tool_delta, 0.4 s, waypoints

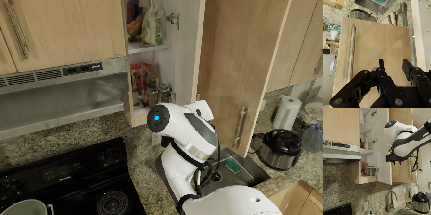R 154 506 656, 48 57 67, -82 2 57, 38. Camera 1282, 0 55 84, 100 0 0

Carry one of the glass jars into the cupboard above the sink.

R491648494476487487499
